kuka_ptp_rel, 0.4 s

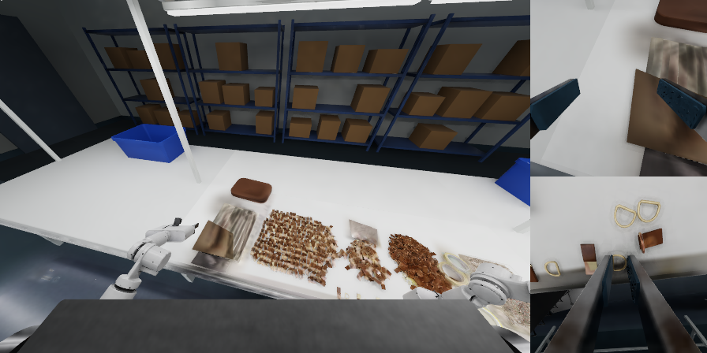R joints -46 15 -10 -93 68 36 49, 177 -604 14, 1 0 -100, -34 -94 -1, 16. L joints -82 -87 110 -115 17 63 -21, 509 416 129, 73 2 -69, 0 -100 -3, 94. Torso joints 297. Base. Camera 59 1 830, 78 0 -63, 0 -100 0

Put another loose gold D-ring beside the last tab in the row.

R: GRIP(30.4)
